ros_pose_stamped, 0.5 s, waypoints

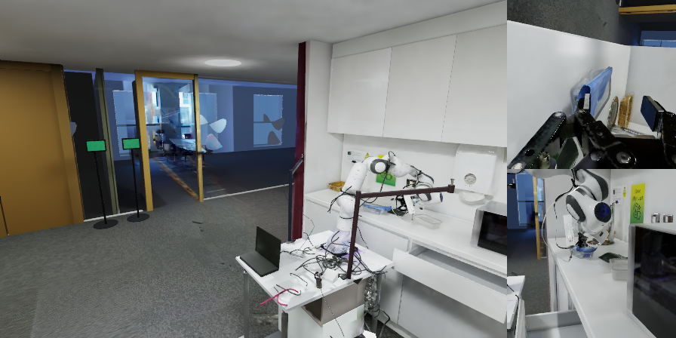R 460 -59 142, -15 90 -41, -6 40 91, 61. Camera -1462 -1264 862, 47 85 -22, 87 -49 0
pose: {position: {x: 0.4603, y: -0.0590, z: 0.1425}, orientation: {x: 0.067, y: -0.836, z: -0.542, w: 0.046}}
gripper: {position: 0.0605}

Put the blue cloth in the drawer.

pose: {position: {x: 0.5212, y: -0.0160, z: 0.0762}, orientation: {x: 0.057, y: -0.817, z: -0.572, w: 0.044}}
gripper: {position: 0.0598}
